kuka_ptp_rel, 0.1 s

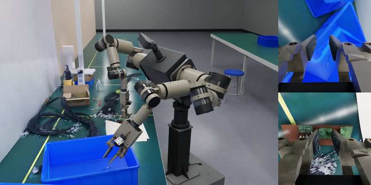R joints 50 97 123 98 -72 31 -45, 369 -201 38, -1 1 -100, 75 66 0, 24. L joints -60 60 40 -41 -142 60 -28, 822 476 218, 50 -29 -82, 35 -79 50, 26. Base. Head -21 66. Camera 1227 1358 859, -50 -80 -34, -85 53 0

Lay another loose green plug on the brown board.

R: PTP_REL {A1 -0.25, A2 0.24, A3 -0.25, A4 -0.18, A5 -0.11, A6 -0.26, A7 0.18}
R: GRIP(0.0)
L: GRIP(26.0)
